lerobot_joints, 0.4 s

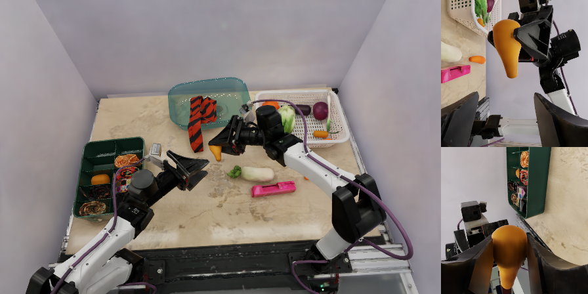R joints 27 95 70 0 -40 65, 341 19 238, 32 89 -33, 0 -35 -94, 39. L joints -29 57 28 24 19 -84, 258 61 244, 66 -74 -11, 2 -13 99, 70. Camera -97 18 961, 51 -2 -86, -5 -100 -1
{"right_j1.pos": 26.9, "right_j2.pos": 95.0, "right_j3.pos": 69.6, "right_j4.pos": 0.1, "right_j5.pos": -40.1, "right_j6.pos": 65.3, "right_grip.pos": 45, "left_j1.pos": -28.8, "left_j2.pos": 57.5, "left_j3.pos": 27.6, "left_j4.pos": 24.0, "left_j5.pos": 18.9, "left_j6.pos": -83.8, "left_grip.pos": 82}

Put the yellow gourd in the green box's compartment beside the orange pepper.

{"right_j1.pos": 27.2, "right_j2.pos": 93.8, "right_j3.pos": 68.9, "right_j4.pos": 2.5, "right_j5.pos": -39.5, "right_j6.pos": 65.2, "right_grip.pos": 31, "left_j1.pos": -29.0, "left_j2.pos": 57.3, "left_j3.pos": 26.8, "left_j4.pos": 26.2, "left_j5.pos": 18.2, "left_j6.pos": -83.6, "left_grip.pos": 81}
